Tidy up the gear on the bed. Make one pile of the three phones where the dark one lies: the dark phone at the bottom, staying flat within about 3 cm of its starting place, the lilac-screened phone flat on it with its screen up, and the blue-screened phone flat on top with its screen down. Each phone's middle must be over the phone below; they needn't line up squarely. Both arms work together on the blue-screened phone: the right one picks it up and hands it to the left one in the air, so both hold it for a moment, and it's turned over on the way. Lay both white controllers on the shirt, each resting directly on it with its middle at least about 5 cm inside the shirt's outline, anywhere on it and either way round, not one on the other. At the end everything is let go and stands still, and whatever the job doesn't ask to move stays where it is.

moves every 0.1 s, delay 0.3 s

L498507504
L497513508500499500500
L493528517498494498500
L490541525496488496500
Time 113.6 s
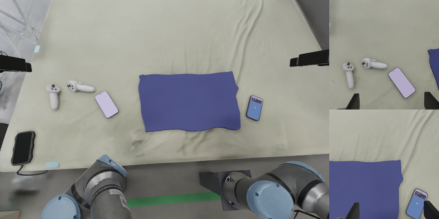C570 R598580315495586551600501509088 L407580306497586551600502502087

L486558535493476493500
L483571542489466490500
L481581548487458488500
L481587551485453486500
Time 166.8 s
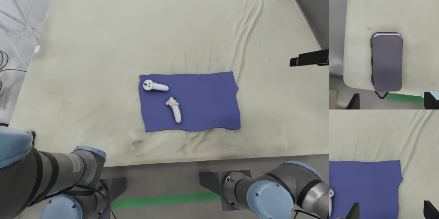C570 R598580315495586551600501508087 L333650263501600500598500519087

hold
hold
hold
hold
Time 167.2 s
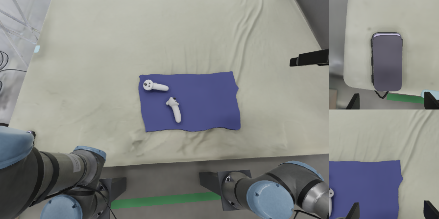C570 R598580315495586551600501508087 L333650263500600500598500519087

hold
hold
hold
hold
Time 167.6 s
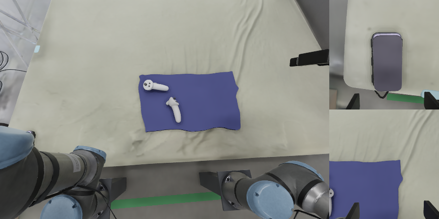C570 R598580315495586551600501508087 L333650263500600500598500519087

hold
hold
hold
hold
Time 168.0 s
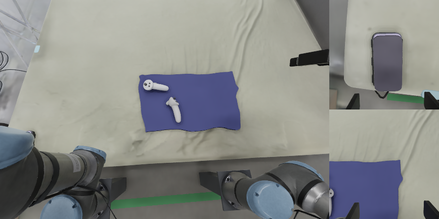C570 R598580315495586551600501508087 L333650263500600500598500519087

done
